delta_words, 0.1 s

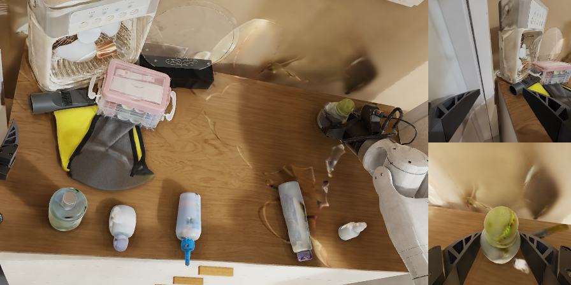R 606 835 488, -13 59 80, 99 0 17, 55. L -118 774 333, 22 29 93, 97 3 -24, 90. Camera 873, 32 87 39, 94 -34 0

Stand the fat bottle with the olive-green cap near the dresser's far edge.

R right 0 tipaway 0 close 36
